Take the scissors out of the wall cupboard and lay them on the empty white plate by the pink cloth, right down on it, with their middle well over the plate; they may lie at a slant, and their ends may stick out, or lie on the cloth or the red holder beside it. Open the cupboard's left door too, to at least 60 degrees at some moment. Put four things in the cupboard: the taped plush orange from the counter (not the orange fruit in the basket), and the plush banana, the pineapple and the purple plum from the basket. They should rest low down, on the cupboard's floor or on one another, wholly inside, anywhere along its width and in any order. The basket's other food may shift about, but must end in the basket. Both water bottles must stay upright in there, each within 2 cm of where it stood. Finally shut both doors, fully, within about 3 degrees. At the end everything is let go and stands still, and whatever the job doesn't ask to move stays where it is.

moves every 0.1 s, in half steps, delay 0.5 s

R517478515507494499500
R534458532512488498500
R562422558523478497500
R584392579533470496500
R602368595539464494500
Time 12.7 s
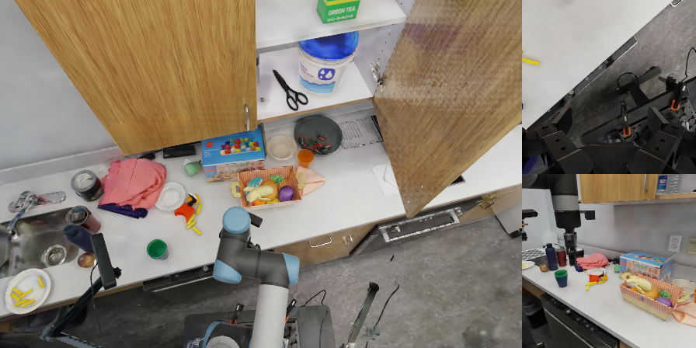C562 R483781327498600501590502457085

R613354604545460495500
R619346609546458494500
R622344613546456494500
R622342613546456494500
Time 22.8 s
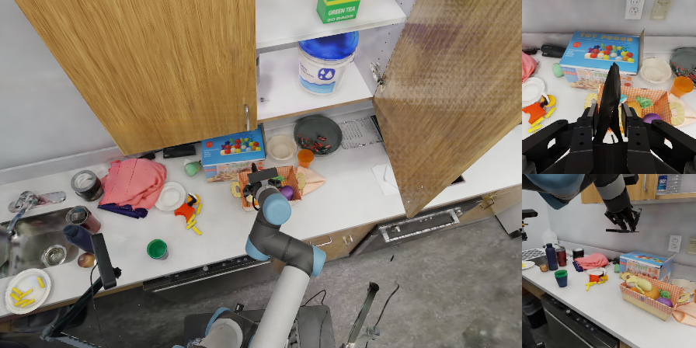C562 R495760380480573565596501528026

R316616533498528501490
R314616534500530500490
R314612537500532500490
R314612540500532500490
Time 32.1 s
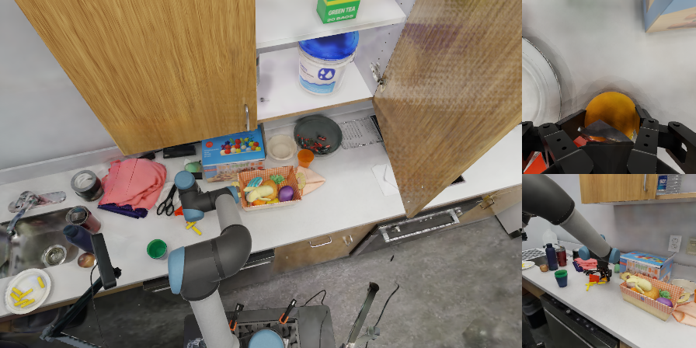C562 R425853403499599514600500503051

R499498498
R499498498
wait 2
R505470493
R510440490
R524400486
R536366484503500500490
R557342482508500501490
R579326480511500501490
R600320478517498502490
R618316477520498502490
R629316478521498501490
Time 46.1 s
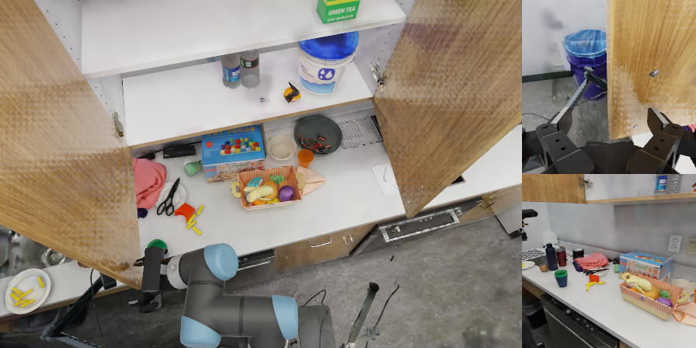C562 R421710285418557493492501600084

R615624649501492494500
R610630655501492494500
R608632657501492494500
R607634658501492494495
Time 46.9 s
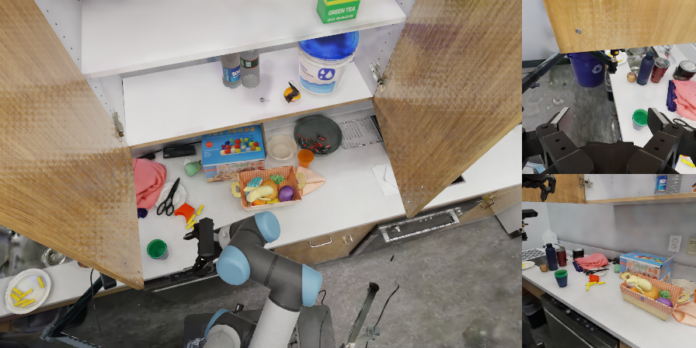C562 R448733311421560491488499599084

R605636659501492492500
R605636659501492492500
R607636661502492493500
R607636661502492493500
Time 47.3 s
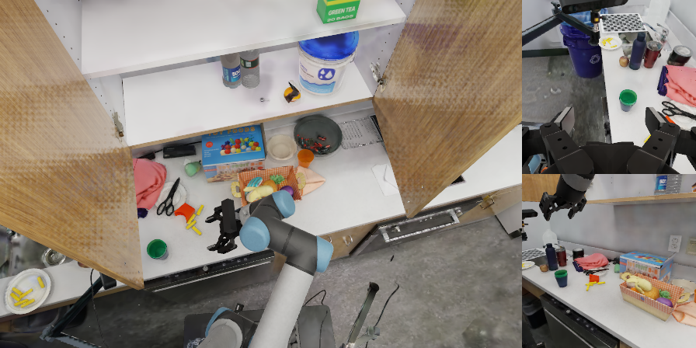C562 R460748330422562488484499599080

R607636661501492494500
R607636661501492494500
R607636661499492493500
R607636661501492492500
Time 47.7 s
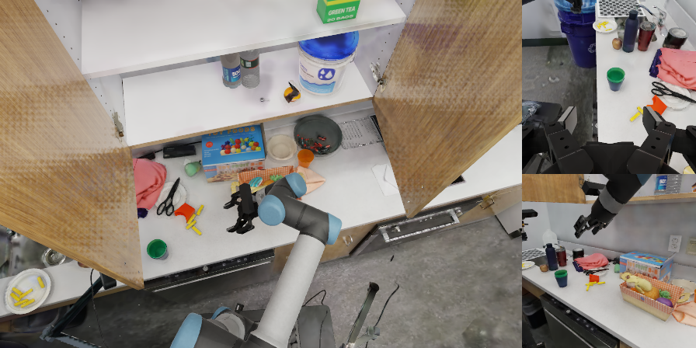C562 R472764349425564486481500598074

R607636661501492492500
R607636661501492492500
R605636659502492493500
R594624642501492494500
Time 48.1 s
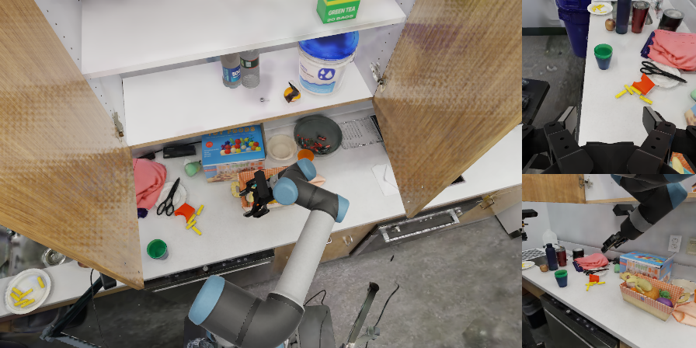C562 R485780368427566484478499597074

R585610627501494494500
R562580589499496496500
R541554557
R525532531
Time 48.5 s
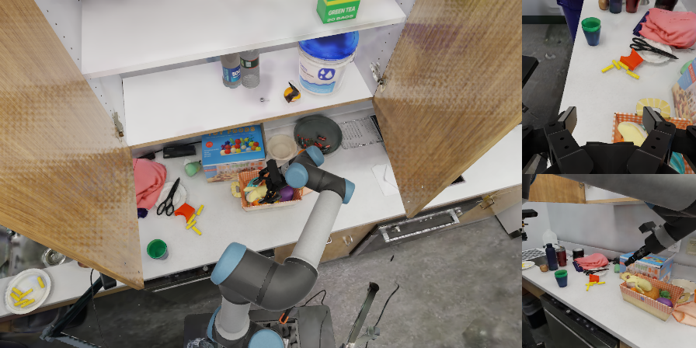C562 R497795388430569481474500597074

R514518514
R511512507
R507508502
R503504500
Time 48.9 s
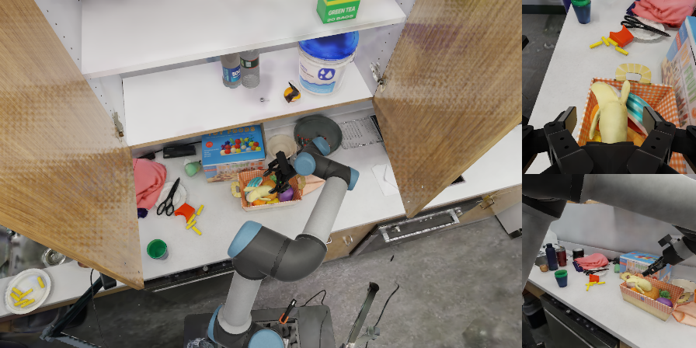C562 R507808403432570480471500596074

hold
hold
hold
hold
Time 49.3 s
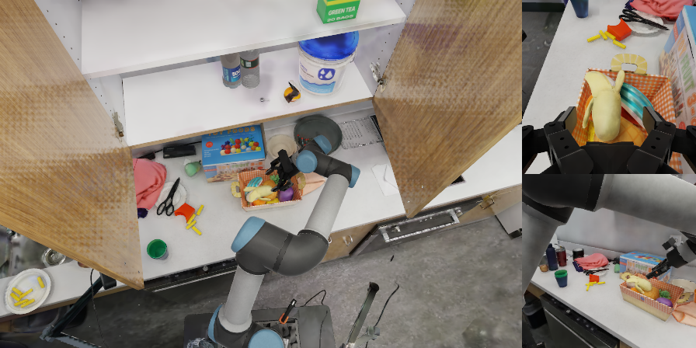C562 R509810406432571479471500596074

hold
hold
hold
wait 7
R491522495
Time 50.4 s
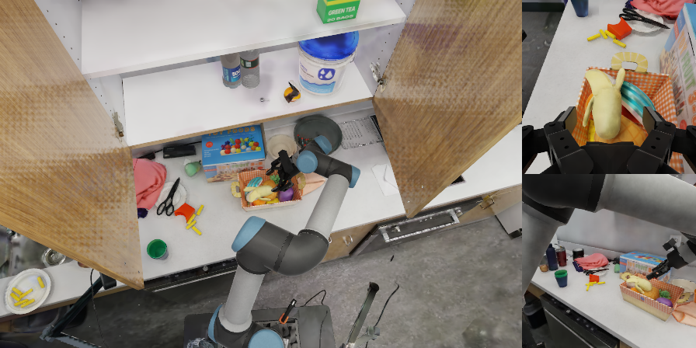C562 R509811406432571479471501596074

R480542488
R465562482
R448574477
R440578477
R433578477
R441566481
R449554485
R466536489
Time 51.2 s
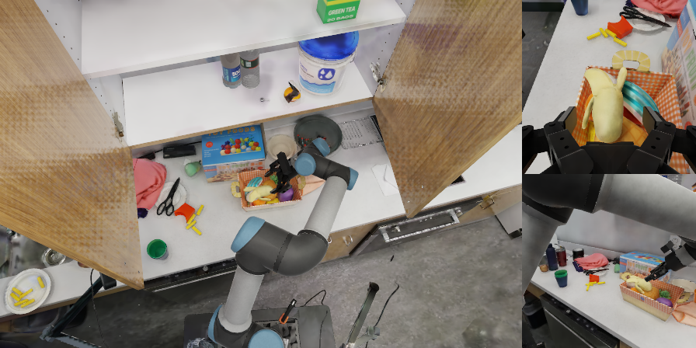C562 R507815405432571479471501596074

R477522493
R487512497501500502460
R494506499501500502460
R498502501500500500460
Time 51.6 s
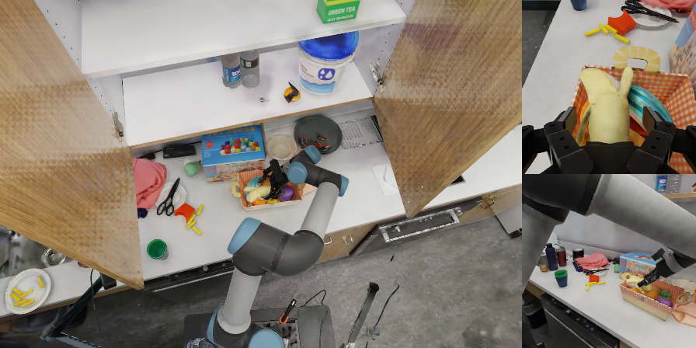C562 R500824402432571479471501596074

R500500500
R501500502502500499460
R501500502502500499460
R501500502502500499463
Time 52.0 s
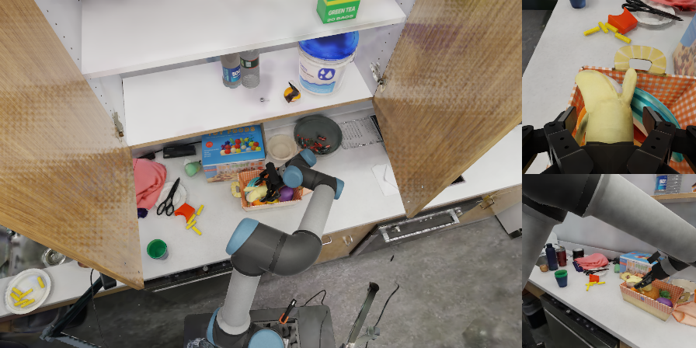C562 R497827401432571479471501596074

R500500500500500500463
R502500499500500500463
hold
R499470496
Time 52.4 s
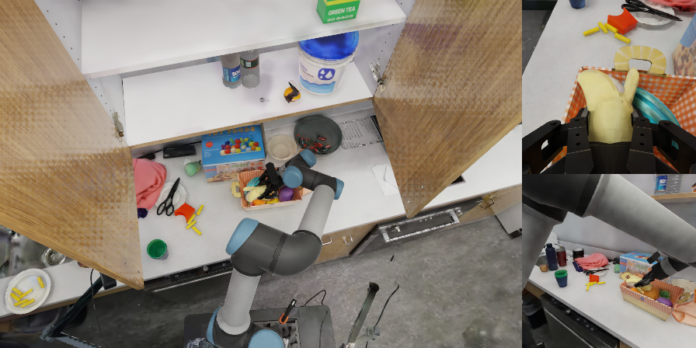C562 R496827401432570480472500596037

R499440493
R487396487500512500490
R475362482500520500490
R445344473499542498490
R418336466499560498490
R396332460499574498490
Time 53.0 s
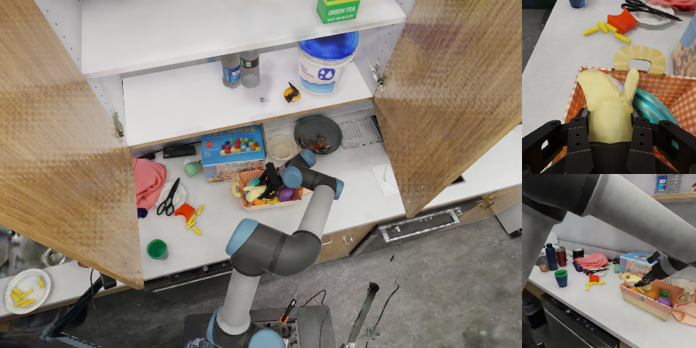C562 R496826401432571480472500596037

R379332459499582498490
R374328458499582498490
R374326458499582498490
R378322460500576500490
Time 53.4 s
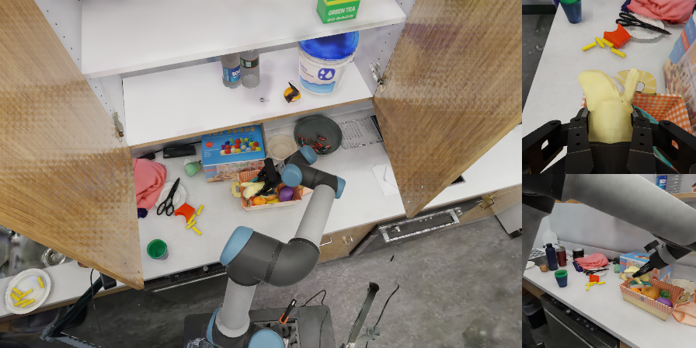C562 R493812399431571485479500598037

R382320462500572500490
R386316464500566500490
R390312465500562500490
R396310466500558500490
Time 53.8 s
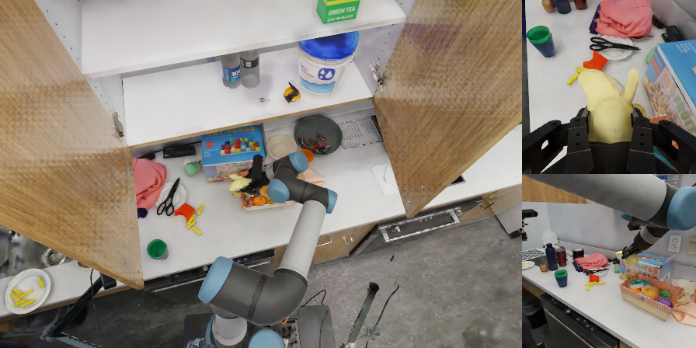C562 R480792394432573508512501599037

R400306468500554500490
R405302471500548500490
R407298474500544500490
R408298482500540500490
